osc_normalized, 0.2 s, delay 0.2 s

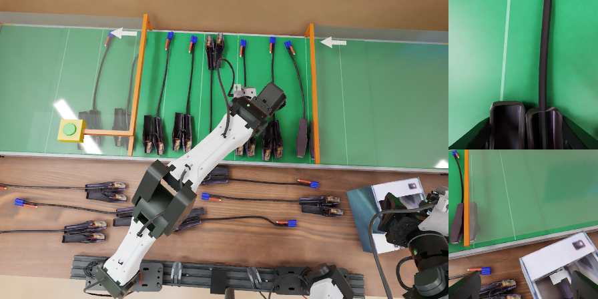R 193 -370 281, 75 -16 -64, -21 -98 0, 66. L 429 -58 57, 31 4 -95, 10 -100 -1, 49. Camera 145 3 858, 25 -1 -97, 3 -100 2

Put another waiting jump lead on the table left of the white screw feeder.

[0.000, 0.000, 0.000, 0.000, 0.000, 0.000, -0.41, -0.018, 0.006, 0.171, 0.001, 0.000, -0.015, 0.36]
